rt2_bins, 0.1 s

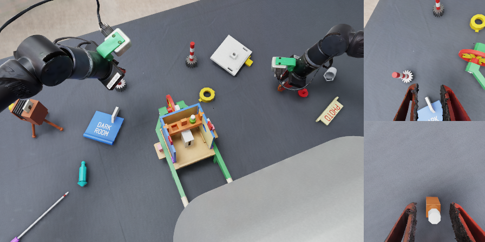R 460 -425 44, 15 22 -96, 81 -59 -1, 30. L 584 72 247, 35 -48 -80, -92 -34 -20, 21. Camera 169 79 783, 37 -16 -91, -40 -92 0

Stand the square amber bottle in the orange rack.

0 128 128 128 128 128 128 255 128 128 128 128 128 128 196
